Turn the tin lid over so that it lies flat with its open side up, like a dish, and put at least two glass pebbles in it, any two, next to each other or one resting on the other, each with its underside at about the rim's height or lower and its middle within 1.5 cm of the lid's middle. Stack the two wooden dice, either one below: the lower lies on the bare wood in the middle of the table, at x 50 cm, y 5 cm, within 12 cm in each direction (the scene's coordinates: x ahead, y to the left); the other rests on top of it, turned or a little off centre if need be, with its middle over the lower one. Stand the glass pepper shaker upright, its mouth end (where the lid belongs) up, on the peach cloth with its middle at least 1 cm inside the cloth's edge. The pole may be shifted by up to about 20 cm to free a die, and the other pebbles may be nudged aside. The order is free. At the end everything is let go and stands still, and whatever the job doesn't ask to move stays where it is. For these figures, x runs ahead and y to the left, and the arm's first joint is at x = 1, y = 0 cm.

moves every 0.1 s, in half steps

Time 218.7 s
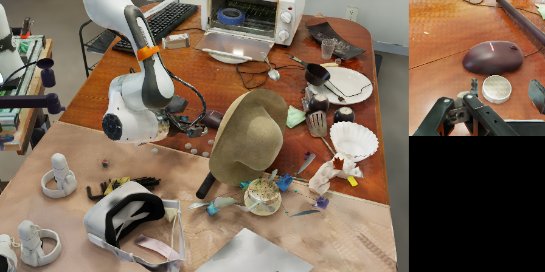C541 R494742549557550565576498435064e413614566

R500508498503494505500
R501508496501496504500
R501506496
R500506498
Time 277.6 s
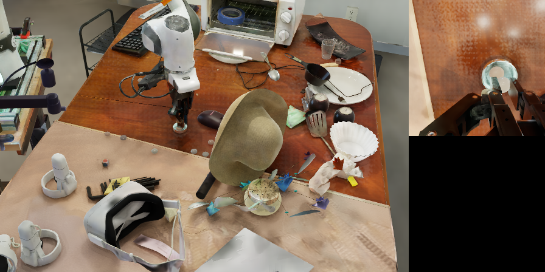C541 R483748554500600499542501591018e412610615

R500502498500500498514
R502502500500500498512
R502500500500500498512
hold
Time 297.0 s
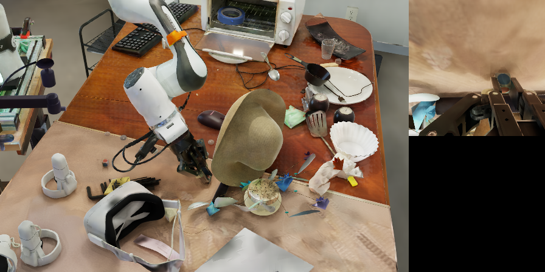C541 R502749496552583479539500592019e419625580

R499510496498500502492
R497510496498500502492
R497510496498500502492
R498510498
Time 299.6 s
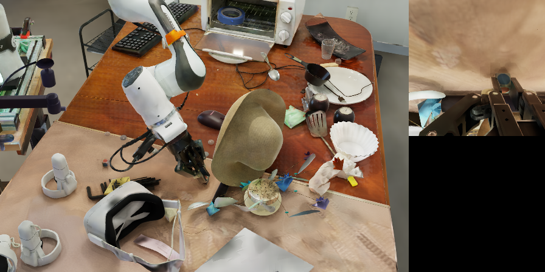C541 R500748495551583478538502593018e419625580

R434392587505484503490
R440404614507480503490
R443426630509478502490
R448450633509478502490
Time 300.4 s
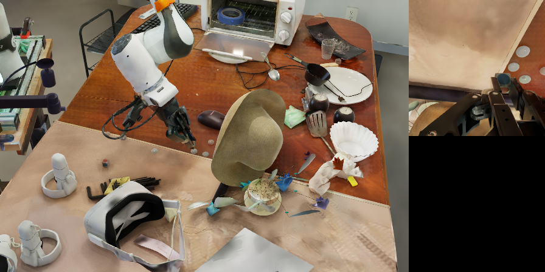C541 R491737520549586487519505598018e413604593

R469470598507482494490
R470468610507480494490
R472466592507484494490
R471466598507484494490
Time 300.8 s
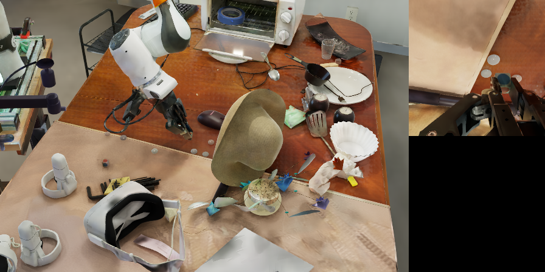C541 R489738531549587492509504599018e411601598

R470466604507482493490
R468468615507478493490
R470468594507484494490
R471466596509484494490
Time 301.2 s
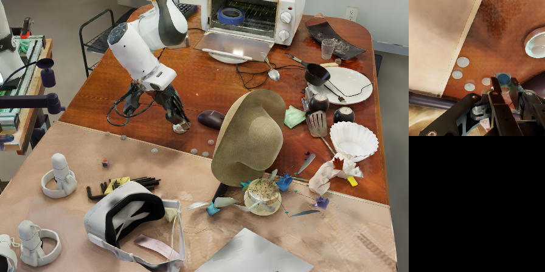C541 R487738543549587496500504600018e409598602

R470466602509482492490
R468468613509478492490
R470468592507484493490
R469466596507484493490
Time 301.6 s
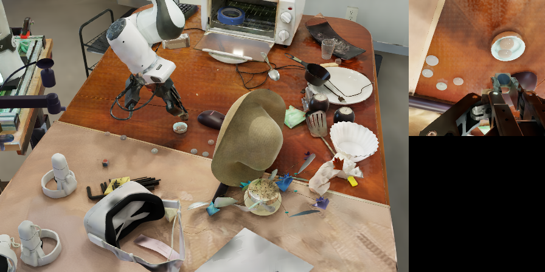C541 R485738554549587502490503599018e407595605

R470466600507484493490e457444511
R468468611507480493490
R470466590509486492490
R468466592507486493490
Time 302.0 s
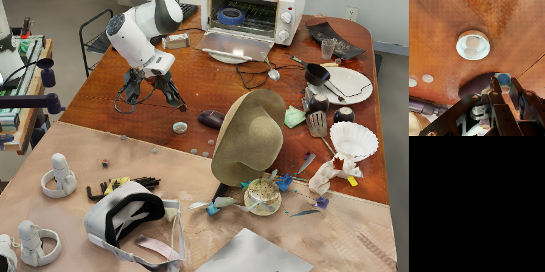C541 R484739566549587507481503598018e405593608

R467464597507484493490
R465466609506482491490
R470466590507488493490
R468472592507488493490
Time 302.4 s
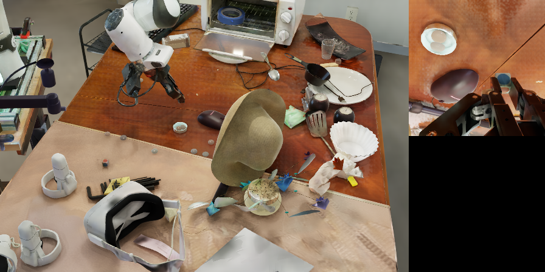C541 R482739577549586511473503596018e402591612

R466476595507488493490
R464480603506486491490
R467500597507486493490
R469512580507488493490
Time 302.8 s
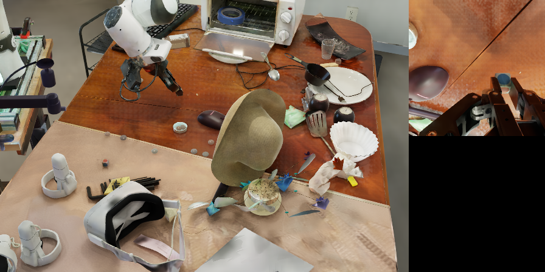C541 R480741589550585515466503594018e401591615

R473522559507490493490
R477522537505494493490
R482524522503496495490
R487522515
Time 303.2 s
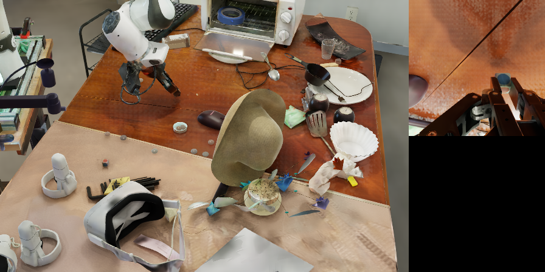C541 R477746594549585519463501593018e402594618

R493516514
R499510513503500493490
R502506512503502493490
R502504512503502493490
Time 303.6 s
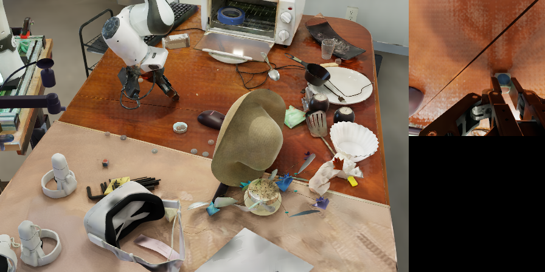C541 R477750594549585519462501593018e404596619

R502504512501502494490
R502504512501502494490
R500506512
R498506511
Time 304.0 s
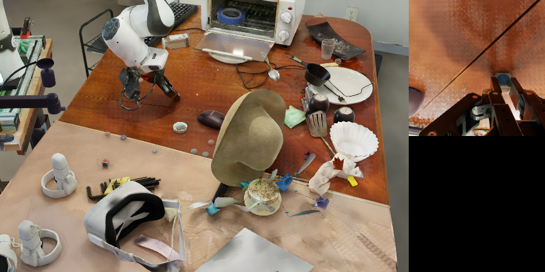C541 R477750594550584519463501593018e404597619

R496506511
R496506511
R496506511
R496506511
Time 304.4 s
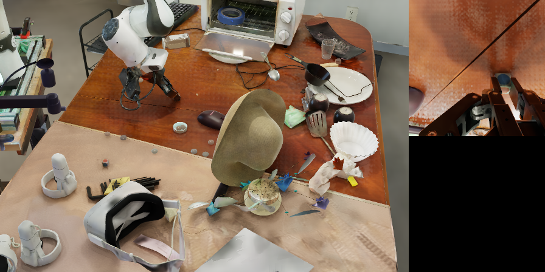C541 R478750595551584519463502593019e404597619

R496506511
R494506509
R494506509
R494506509
R494506509
R494506509
R494506509
R494506509
R494506509502500498525
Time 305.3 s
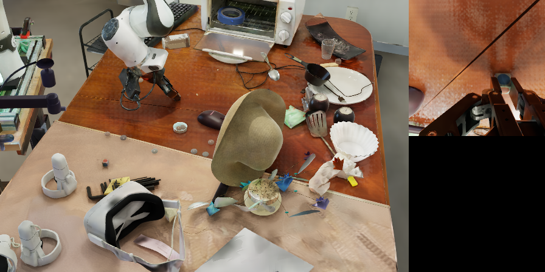C541 R478750595551584519463502593019e404597619

R494506509502500498525
R494506509502498500525
R498500509502500498514
R501492506
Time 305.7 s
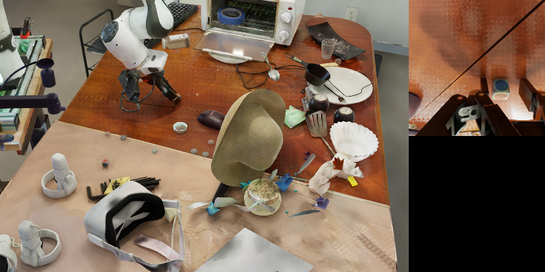C541 R477752595551584519463501593043e405598619

R499492506
R499492504
R496492503
R498492500
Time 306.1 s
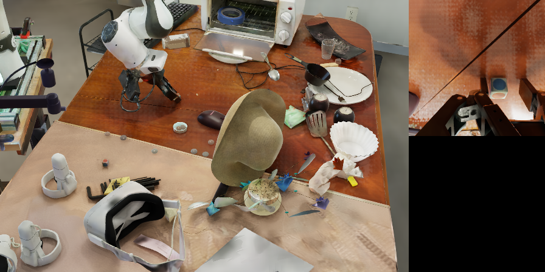C541 R477752596551583520463501593044e404598620

R498492498
R498492498
R493474497
R491456496498500502500
R481424488497498505500
R469396478496498509500
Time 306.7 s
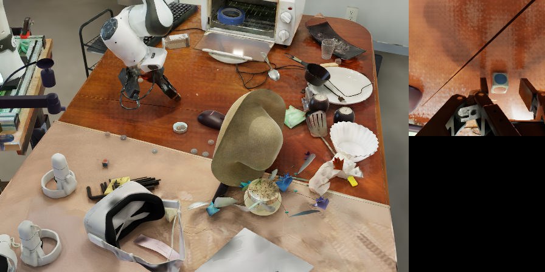C541 R477749595551584519462503593044e403596619

R455398458495496513500
R445412442495498513500
R441432431495498513500
R439458421495498515500
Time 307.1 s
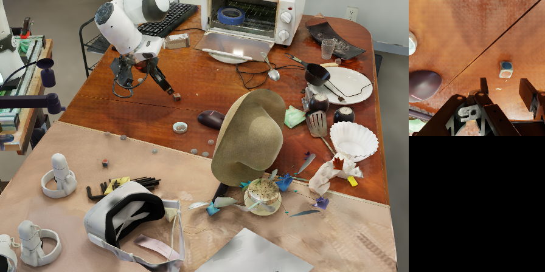C541 R471738587546587516460504592044e397586614

R440476414495498517500
R443484412494498520500
R447486411494498520500
R449484410492498520500
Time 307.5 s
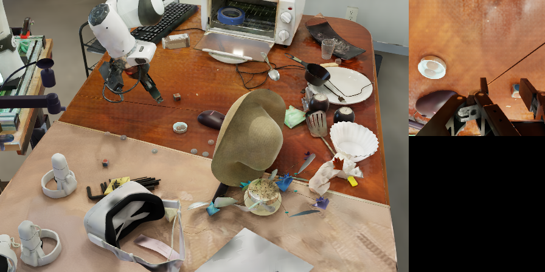C541 R462737574538592514458504591044e397583608

R451482412491498518500
R451480412491496518500
R449478412491496518500
R451478412491496518500
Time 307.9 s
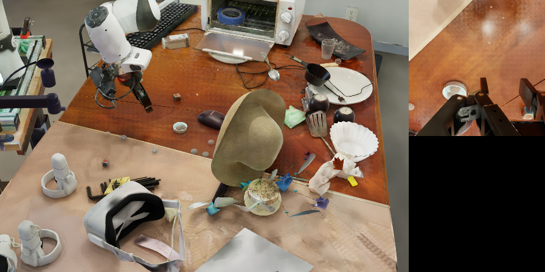C541 R455737561528595510455504589044e397582605

R452478414491498518500
R452480414491498518500
R454482416491496518500
R454484416493496518500
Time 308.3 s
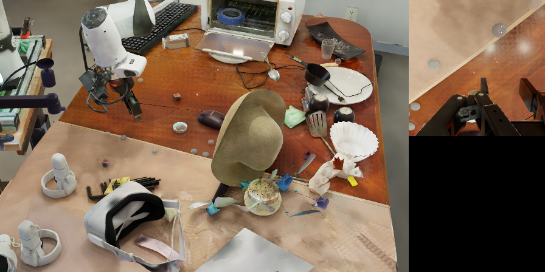C541 R447736548519598506452504588044e397582602

R454486414493496518500
R453490412493498518500
R452492408493498518500
R452496406493498518500
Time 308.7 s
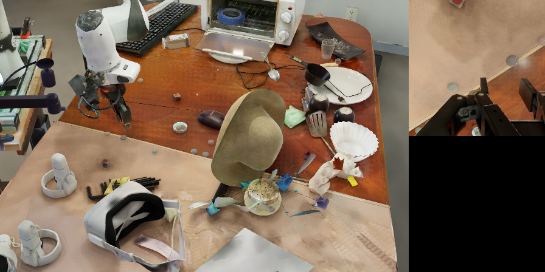C541 R440734536512599504450503587044e397582599

R452500404491498518500
R456504405491498518500
R463508410493496516500e524524468
R475510417493496514500e524526468
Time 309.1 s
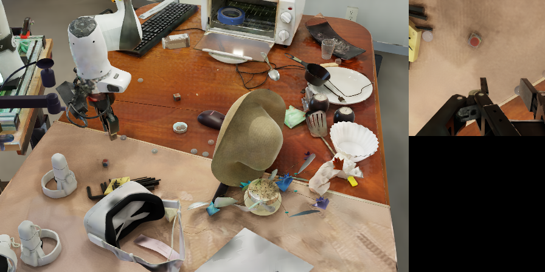C541 R432734525506600501449502586044e399583596

R485508429494496511500
R493516444495498507500
R499520455497496507500
R501526463497496507500
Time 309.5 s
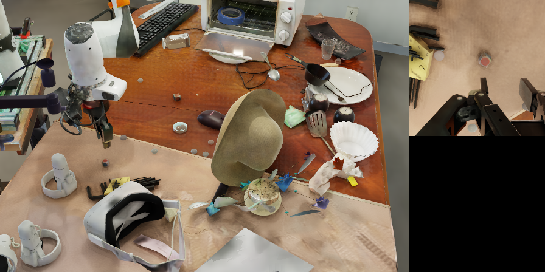C541 R429735519503600500449501586044e401585592

R503526467497496505500
R506522468497496505500
R508522472
R513522475
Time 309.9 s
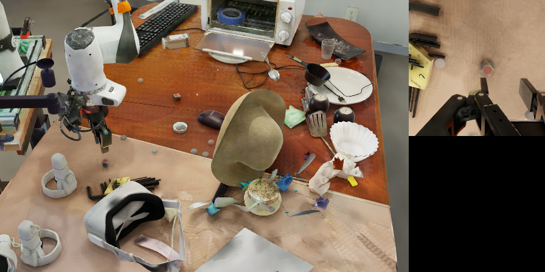C541 R427738517501600500449500586044e403588591

R514524477
R514522479
R514518479
R514512479
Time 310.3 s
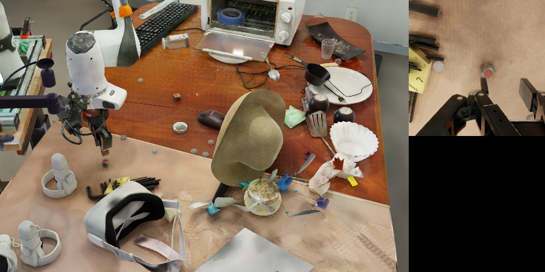C541 R427740517501600501448500586044e404589590

R516508478
R516506480
R516506480
R513506483
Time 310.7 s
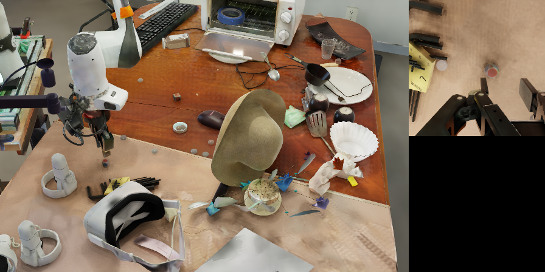C541 R429740516501600500448500585044e405590590

R507504486
R502504491
hold
hold
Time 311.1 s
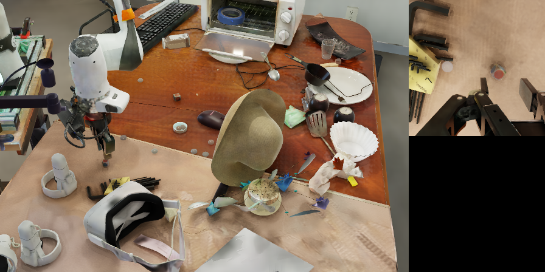C541 R429741514501600500448501585044e406591589

hold
R500496500
R500496500
R500496502
R498496502
R498496502
R499496504
R499496504
R498502502500516500500
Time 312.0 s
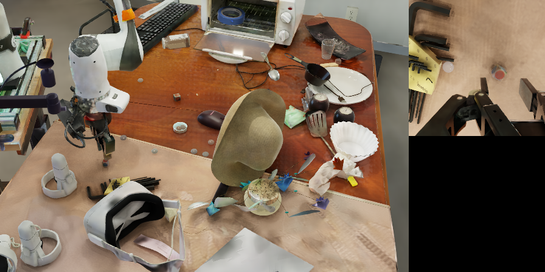C541 R429741514501600499448501585044e406591589

R498510500500530500500
R496514501500544500500
R494518499500550500500
R494522499500552502500
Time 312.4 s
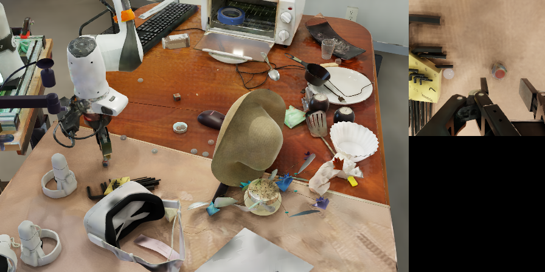C541 R429742514503600499466502594044e406592589

R494524499501554504500
R496526499501554504500
R500528498501554504500
R502530498500542502500
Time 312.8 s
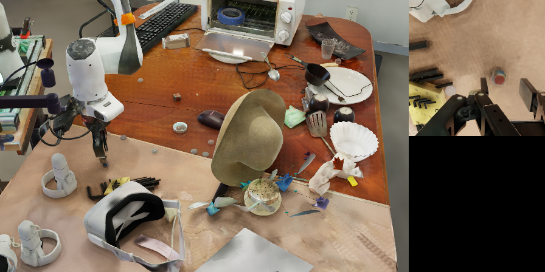C541 R428744514502600499491502600044e407594590

R502532498500528502500e517530494
R502532498502518502500e517528492
R503530495502514502500
R502528491500510502500
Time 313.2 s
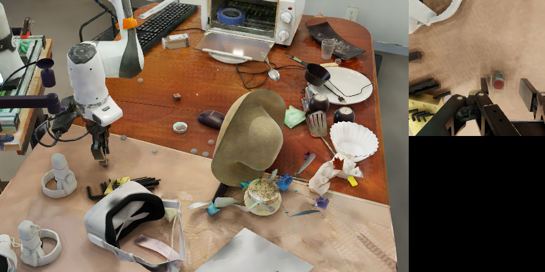C541 R428747514502600499500501600044e409596590

R502528491500508502500
R503526493
R503522493
R503518493
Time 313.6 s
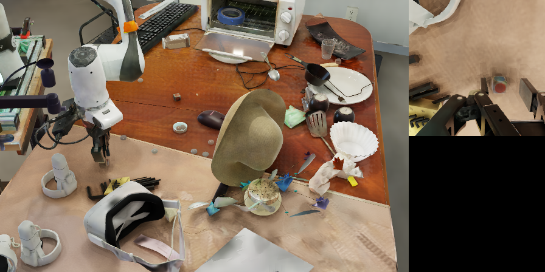C541 R428749514502600499501501600044e410598589

R503514493
R503512493
R503510493
R501508496
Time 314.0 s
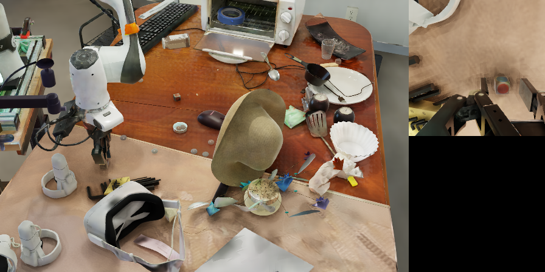C541 R429750513501600499503501600044e411599589

R500504498
hold
hold
hold
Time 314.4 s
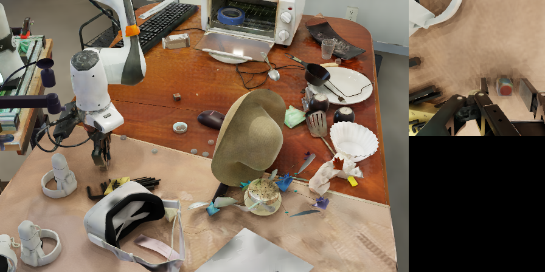C541 R429751513501600499503501600044e411600588

hold
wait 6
R500498502500498500464
R500498502500498500464
R500498502500498500466
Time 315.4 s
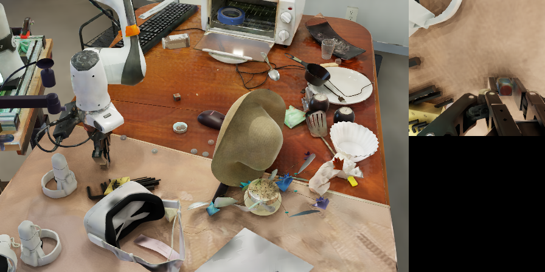C541 R429751513501600499503501600020e411600588

R500498502500498500483
R500498502500498500492
R500498502500498500492
R500498502500498500492
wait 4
R498486500
R498476500
R496454501
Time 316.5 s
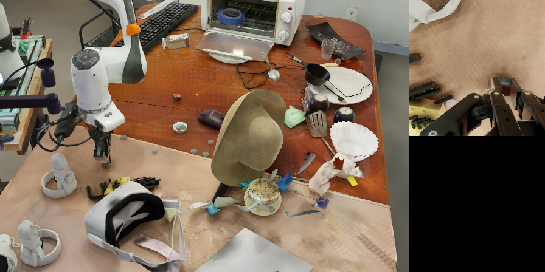C541 R430750513501600498502502600016e410599589

R495438503
R499414525502498502490
R507398545504498501490
R521414571504496499490
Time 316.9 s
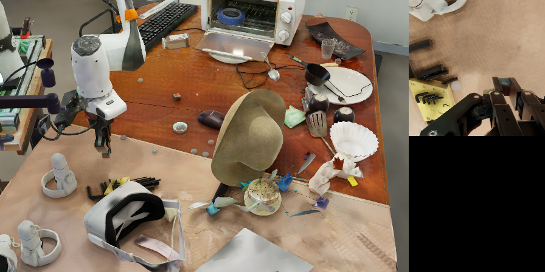C541 R432739514501600498498502600016e406592593

R531438590504494499490
R532462596502494500490
R531480592500494502490
R531488583497492505490e475476536
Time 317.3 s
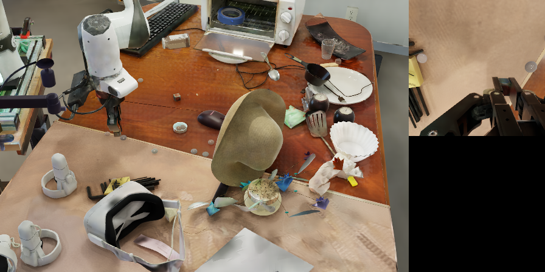C541 R439733529502600501493499600016e400585600

R532492575495492503490e478482531
R538492574495492503490
R540492575496490501490
R542490575496490501490
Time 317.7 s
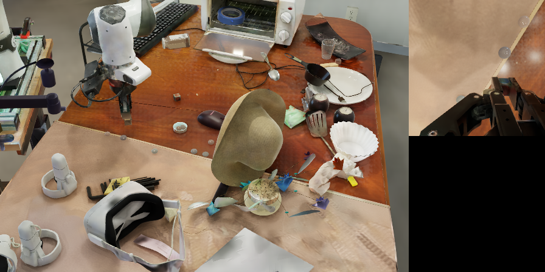C541 R445733541501600501486499599016e398584606

R544490575496490499490
R546492576496490499490
R548492576496490499490
R550492575496490499490
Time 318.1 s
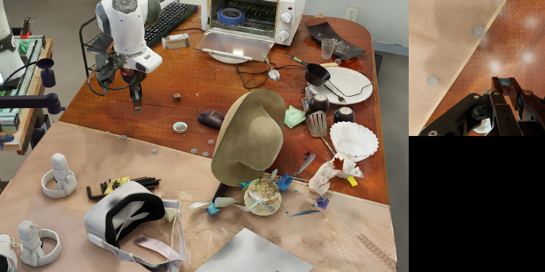C541 R451732554500600501479499598016e396583611

R556492574496490499490
R558492572496490499490
R560492573496490499490e492500520
R560494575496490499490e494502520
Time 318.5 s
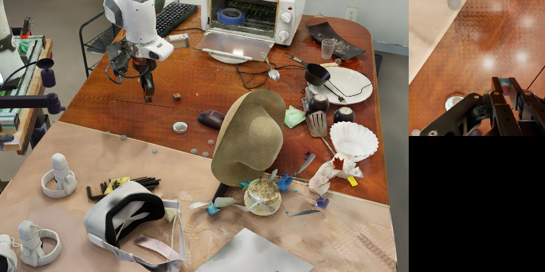C541 R458731567500600501471499596016e394583616

R558494576496492499490
R560494575495492497490
R560494575495492497490
R558496576496492499490
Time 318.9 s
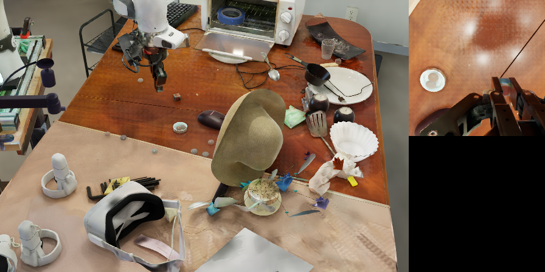C541 R465730579501600500465500594016e392583620

R556504572496494501490
R552510563
R547516552496498501490
R540520535494498501490
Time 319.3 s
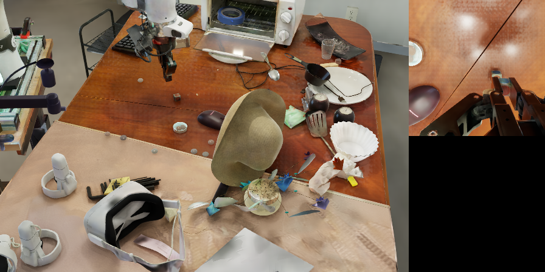C541 R471729591502600502462499592016e392584623

R531530522495500503490
R525536513493502504490
R522538510493502504490
R522538508495502503490e527536513
